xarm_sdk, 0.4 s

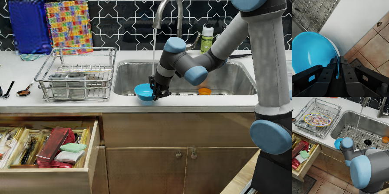R 549 78 53, 36 -4 -93, -93 9 -36, 4. Camera -181 930 731, 58 -63 -52, -74 -68 0
arm.set_servo_cartesian([549.1, 78.0, 53.1, -159.0, 0.0, -95.7])
arm.set_gripper_position(42)

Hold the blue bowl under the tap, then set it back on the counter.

arm.set_servo_cartesian([549.0, 78.1, 64.2, -158.7, 0.0, -95.7])
arm.set_gripper_position(0)
